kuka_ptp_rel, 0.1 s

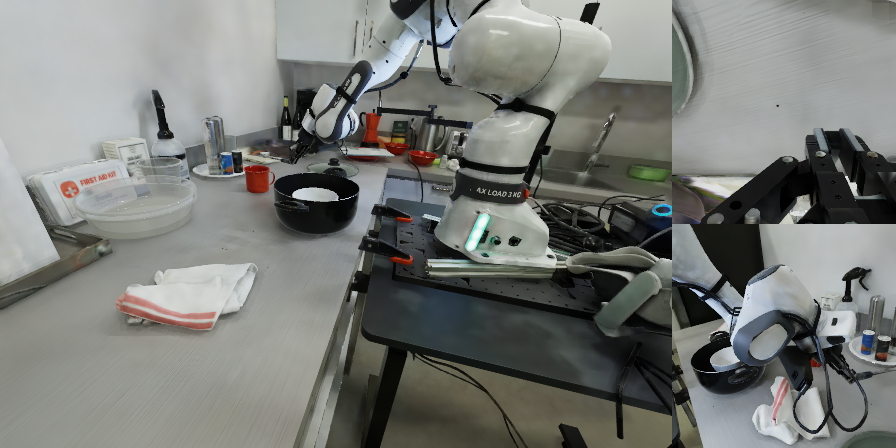R joints -65 54 21 -100 -41 182 5, 586 -477 76, 51 -20 -84, 36 93 0, 16. Camera 176 567 355, 18 -88 -45, -97 -23 7

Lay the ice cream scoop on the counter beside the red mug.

PTP_REL {A1 0.18, A2 1.05, A3 -0.16, A4 0.87, A5 -0.05, A6 0.18, A7 -0.13}
GRIP(0.3)
